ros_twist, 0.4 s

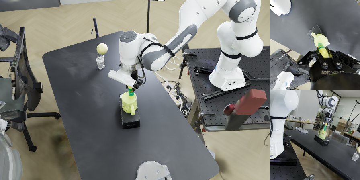R 587 165 253, -1 0 -100, 81 -58 -1, 32. Camera 621 921 1206, -5 -61 -79, -100 7 0

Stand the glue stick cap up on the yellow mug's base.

twist: {linear: {x: 0.001, y: 0.000, z: -0.001}, angular: {x: 0.00, y: 0.00, z: 0.00}}
gripper: {position: 0.000}
